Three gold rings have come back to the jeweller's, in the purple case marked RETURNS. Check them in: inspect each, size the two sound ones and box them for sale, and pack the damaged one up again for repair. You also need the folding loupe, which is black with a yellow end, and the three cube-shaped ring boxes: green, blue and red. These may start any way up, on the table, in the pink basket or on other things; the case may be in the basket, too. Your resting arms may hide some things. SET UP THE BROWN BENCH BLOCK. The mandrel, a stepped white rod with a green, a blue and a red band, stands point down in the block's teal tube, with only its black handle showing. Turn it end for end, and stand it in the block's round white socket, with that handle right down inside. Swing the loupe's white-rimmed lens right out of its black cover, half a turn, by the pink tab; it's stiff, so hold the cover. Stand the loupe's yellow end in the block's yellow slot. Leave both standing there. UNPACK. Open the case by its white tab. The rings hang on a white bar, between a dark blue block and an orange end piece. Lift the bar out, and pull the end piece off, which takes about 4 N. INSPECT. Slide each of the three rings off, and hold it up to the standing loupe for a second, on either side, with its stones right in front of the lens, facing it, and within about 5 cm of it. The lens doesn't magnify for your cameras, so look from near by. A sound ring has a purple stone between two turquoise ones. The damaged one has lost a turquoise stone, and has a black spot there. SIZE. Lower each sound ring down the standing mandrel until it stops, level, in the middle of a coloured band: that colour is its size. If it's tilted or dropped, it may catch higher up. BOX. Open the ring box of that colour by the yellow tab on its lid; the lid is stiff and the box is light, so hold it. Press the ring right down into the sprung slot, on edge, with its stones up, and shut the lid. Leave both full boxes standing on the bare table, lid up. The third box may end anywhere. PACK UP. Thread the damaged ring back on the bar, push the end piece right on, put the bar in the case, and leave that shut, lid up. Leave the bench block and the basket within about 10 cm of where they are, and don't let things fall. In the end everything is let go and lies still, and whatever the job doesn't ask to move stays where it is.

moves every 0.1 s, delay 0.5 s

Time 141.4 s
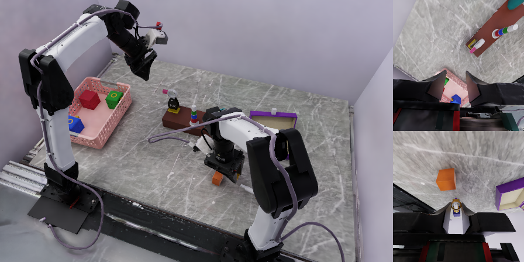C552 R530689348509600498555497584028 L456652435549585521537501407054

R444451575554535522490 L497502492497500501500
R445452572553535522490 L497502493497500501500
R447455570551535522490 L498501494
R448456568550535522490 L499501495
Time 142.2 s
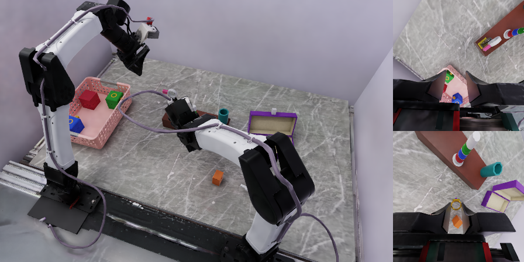C552 R501678379504576565590469531028 L448653443546585524546501411054

R461462555537522519490
R480472547526515515490
R494478540517509511490
R502479526511505508490 L500498500
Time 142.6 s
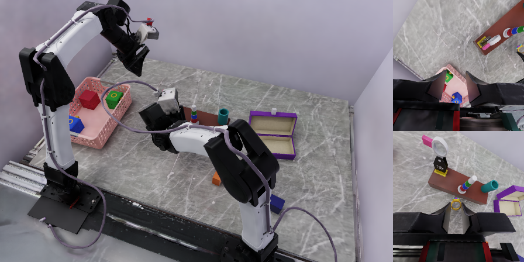C552 R487675396517547586596473495028 L448653442546586523546500411054

R504477518508504506490 L500497500
R498478511507502506490 L500497500
R492480506507501505490 L500497500
R492482505506501505490 L500497500
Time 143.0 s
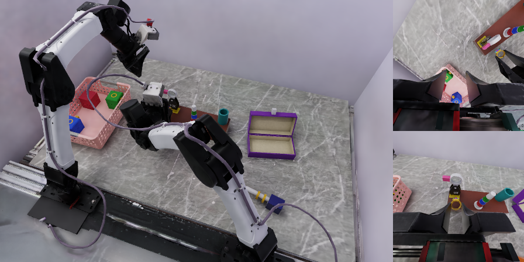C552 R473672413530521593595491471028 L448654441546586523546499411054

R492482504506500505490 L500497500
R494485504505501505490 L500497500
R496490502504501503490 L500498500
R498494500 L500498500
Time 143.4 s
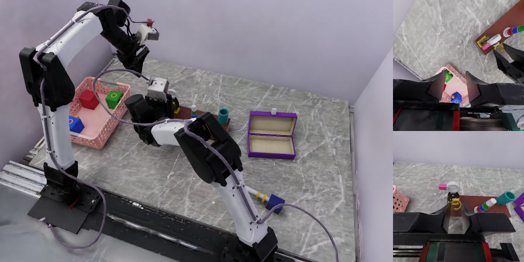C552 R476671418534518592594493467028 L448654441546586523546499411054

R498498499
R498500499
R499502499
R499502499
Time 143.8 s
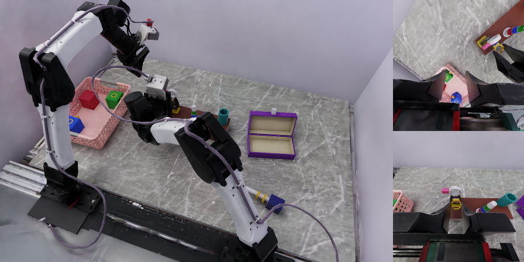C552 R475668419534516593594497466028 L448653441546586523546499411054

hold
hold
hold
hold
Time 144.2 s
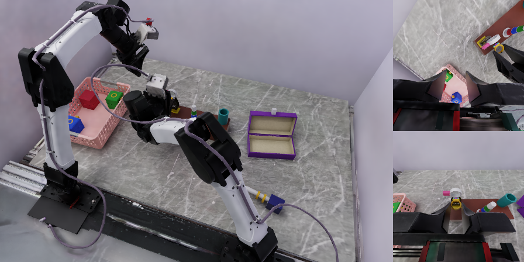C552 R474666419534514593594499465028 L448653441546586523546500411054

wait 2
R496492495498497499490
R493483490497496498490
R483470510500484500490
R475455531503473503490
R489448534506461506490
R506447528509453507490
R532459505509453506490
R542462488509454505490
R546465471509464505490
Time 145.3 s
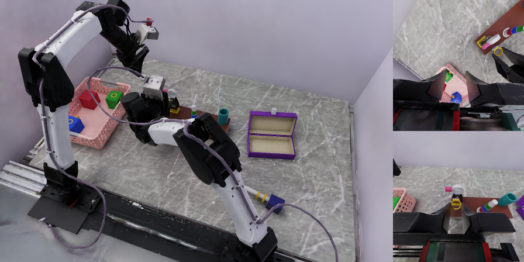C552 R471667419529517594596495471028 L448653441546586523546500411054

R544466461509471505490
R536462462512481505490
R534465469512489504490
R526482485510495502490
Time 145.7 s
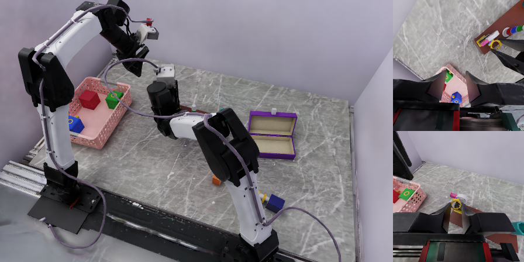C552 R476664424493520598600499507028 L448653441546586523546500411054

R515501492506497501490
R501501495505496501490
R497496496505496501490
R496495497504496501490
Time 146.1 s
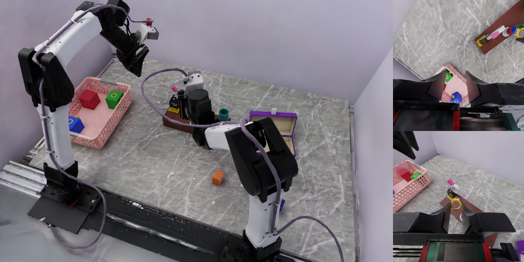C552 R490663413468520593595504532028 L448653441546586523546500411054

R497496497503496501490
R497497496503496501490
R497498496503496501490
R497498497502497501490
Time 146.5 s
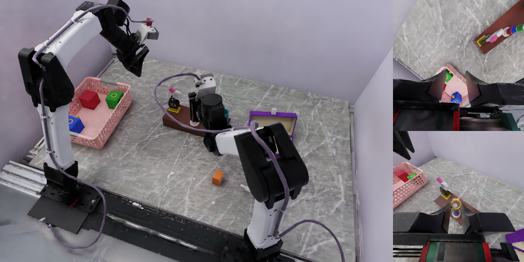C552 R497663411470517594595503530028 L448653441546586523546500411054

R498496498
R499496500
R500497500
R500498500
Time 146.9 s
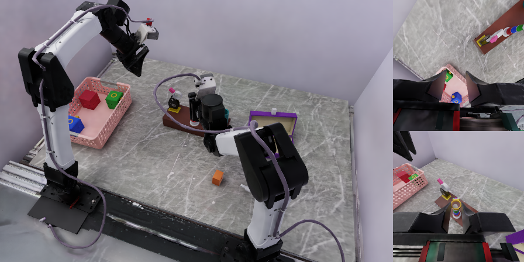C552 R497662411469515594595503531028 L448653441546586523546500411054

hold
hold
R503502500
R504504501
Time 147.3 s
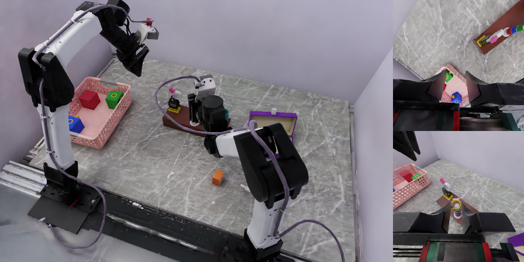C552 R496662410466514593594503534028 L448653441546586523546500411054

R503505501501501500490
R502508501
R502511502
R502512503499501500490
R502511503
R502508502
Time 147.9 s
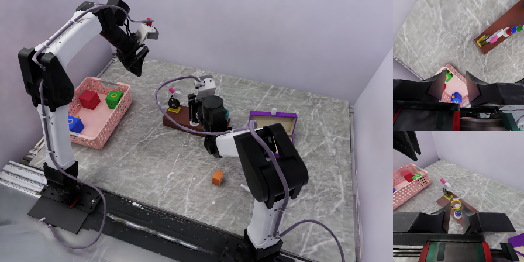C552 R496662410466513593594503534028 L448653441546586523546500411054

R502505502
R502505502
R502506502
R502506501
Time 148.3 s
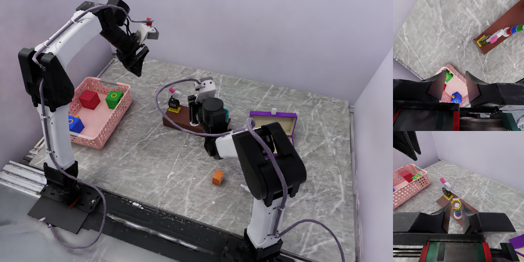C552 R496663410466512593594503534028 L448653441546586523546500411054

R502504501
R502501501
hold
hold
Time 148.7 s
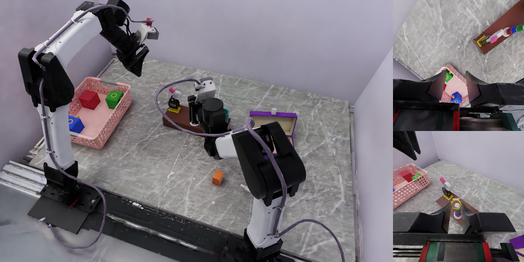C552 R496664410466512593594503534028 L448653441546586523546500411054

hold
hold
R501501499
R501502497501500500490
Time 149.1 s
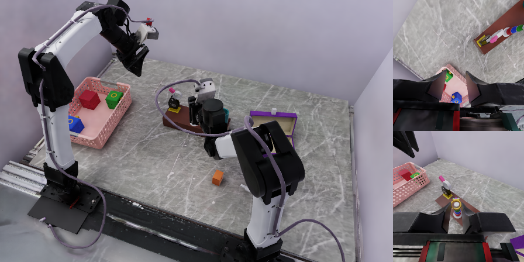C552 R496665410466513593594503534028 L448653441546586523546500411054

R501505497
R501509496
R500508498
R500509498
R499509499
R499508499
R500509499
R500509499
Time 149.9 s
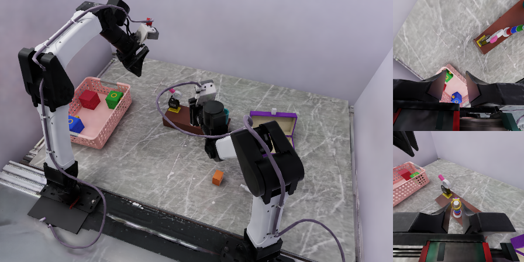C552 R497666410466513593594503534028 L448653441546586523546500411054

R500508499
R499509499
R500510499
R500509499
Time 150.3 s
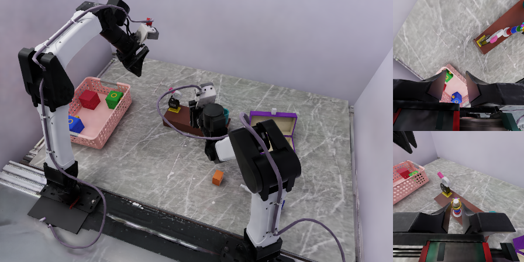C552 R497669410466512593594503534028 L448653441546586523546500411054

R500509499
R500510498
R500510498
R500512498
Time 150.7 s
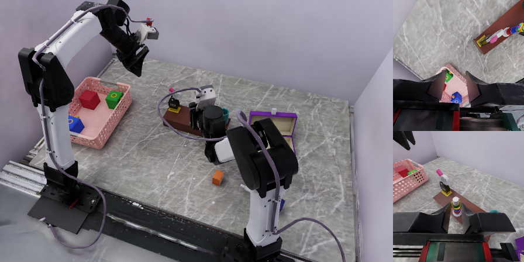C552 R497671410466512593594503534028 L448653441546586523546500411054

R500511498
R500510498
R500510498
R500511498
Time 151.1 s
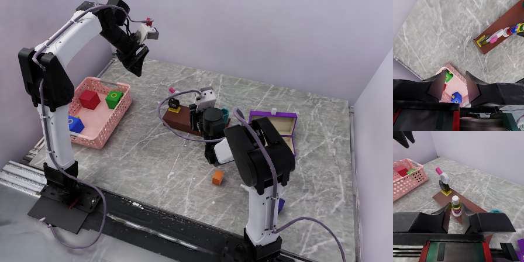C552 R497673410466511593594503534028 L448653441546586523546500411054

R500510498
R499511499
R499512499
R500515498
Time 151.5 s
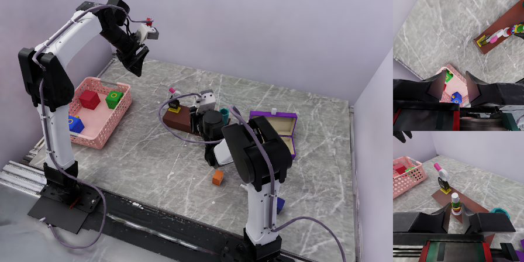C552 R497675410466512593594503534028 L448653441546586523546500411054

R499516499
R499515500
R499512501498500499490
R499508500
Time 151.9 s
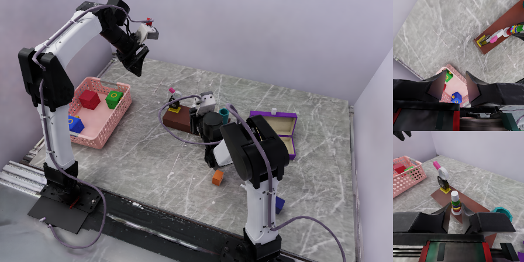C552 R496677410466511593594503534028 L448653441546586523546500411054

R499504500
R499503500
R499503500
R499504500
